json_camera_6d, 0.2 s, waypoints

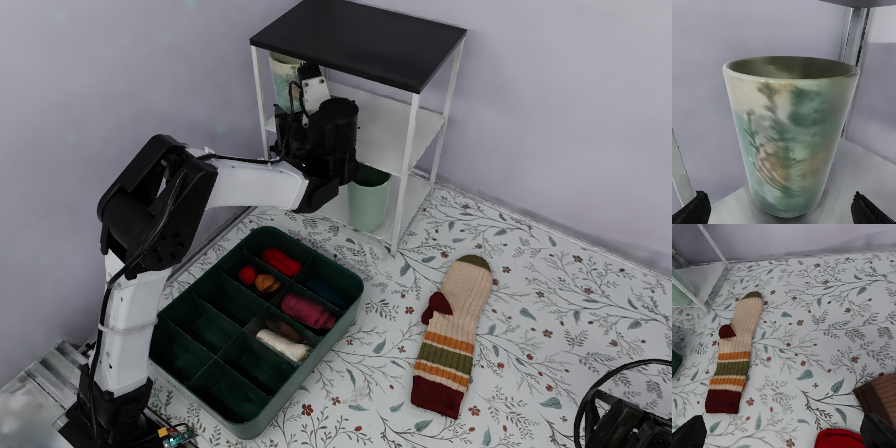R 331 212 551, 5 -25 97, 93 37 5, 95. L -59 -209 882, -36 -68 64, 93 -28 23, 84. Camera 755, 0 -68 -73
{"right": {"position": [0.331, 0.212, 0.551], "rotation": [0.374, -0.892, -0.252, 0.926, 0.374, 0.052], "gripper": 0.095}, "left": {"position": [-0.059, -0.209, 0.882], "rotation": [-0.022, -0.683, -0.730, 0.933, -0.276, 0.229], "gripper": 0.084}}

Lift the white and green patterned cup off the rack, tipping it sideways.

{"right": {"position": [0.331, 0.212, 0.551], "rotation": [0.374, -0.892, -0.253, 0.926, 0.374, 0.051], "gripper": 0.095}, "left": {"position": [-0.065, -0.226, 0.904], "rotation": [-0.002, -0.702, -0.712, 0.940, -0.244, 0.239], "gripper": 0.084}}
